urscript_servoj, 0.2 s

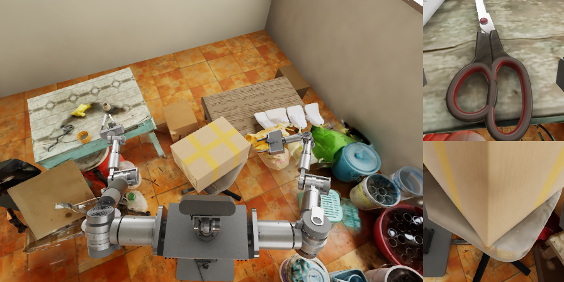R joints 151 -66 -98 -18 74 103 -108, 583 -326 151, 0 85 -52, 100 -1 -2, 79. L joints -128 -80 80 -36 15 26 -22, 755 712 47, 70 31 -64, 40 -91 0, 79. Camera -92 -6 1440, 48 0 -88, 3 -100 2
servoj([2.6324, -1.1436, -1.7132, -0.3177, 1.2877, 1.7937, -1.8826]) # right
rq_move(3) # right
servoj([-2.2274, -1.4048, 1.3975, -0.6316, 0.2701, 0.4588, -0.3757]) # left
rq_move(2) # left

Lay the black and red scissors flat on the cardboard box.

servoj([2.6219, -1.1467, -1.7129, -0.3335, 1.2868, 1.7890, -1.8689]) # right
rq_move(0) # right
servoj([-2.2346, -1.4036, 1.3988, -0.6101, 0.2781, 0.4454, -0.3846]) # left
rq_move(128) # left
